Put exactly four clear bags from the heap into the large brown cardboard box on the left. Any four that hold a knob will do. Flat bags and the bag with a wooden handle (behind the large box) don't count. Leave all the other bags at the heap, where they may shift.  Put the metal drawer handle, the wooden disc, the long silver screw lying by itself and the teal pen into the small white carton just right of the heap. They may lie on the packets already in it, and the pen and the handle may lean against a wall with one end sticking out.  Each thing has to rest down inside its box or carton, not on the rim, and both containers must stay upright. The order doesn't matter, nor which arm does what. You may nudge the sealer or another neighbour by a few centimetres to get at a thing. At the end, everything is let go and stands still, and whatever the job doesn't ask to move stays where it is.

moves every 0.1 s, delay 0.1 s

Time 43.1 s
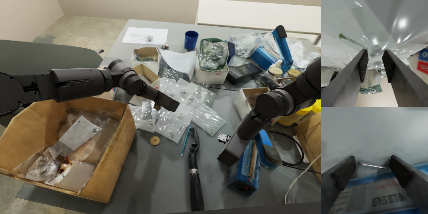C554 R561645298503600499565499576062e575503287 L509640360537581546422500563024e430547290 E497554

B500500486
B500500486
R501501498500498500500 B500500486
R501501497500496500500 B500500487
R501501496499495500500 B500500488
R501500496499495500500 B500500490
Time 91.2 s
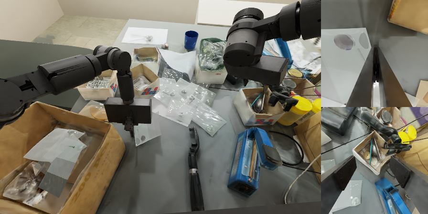C554 R587602347554582519568471433060e586504292 L472643317499596474400500504000e426553292 E497554

L519500497504498500500
L510500498
hold
hold
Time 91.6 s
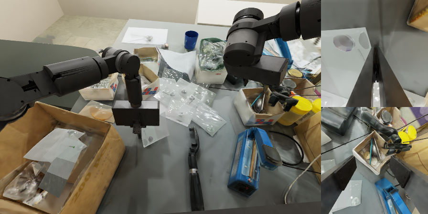C554 R587602347554582519568471433060e586504292 L478643316500598478400500502000e429551291 E497554

hold
L510501502504499500500
L519501504509499500500
L522501505511501500500
L523501505511501500500
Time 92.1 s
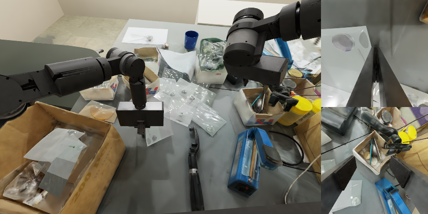C554 R587602347554582519568471433060e586504292 L483643318500599487400500500000e430548290 E497554

L514487503507500500500
L505473501504500500500
L488471512503502500540
L474474522502504500540
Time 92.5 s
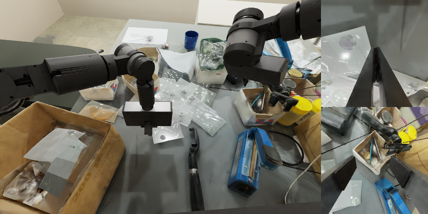C554 R587602347554582518568471433060e587504292 L488637318500600495400500502010e431543289 E497554

L462483533502504500528
L455492539502505500508
L457498538501505500500
L460500535501505500500
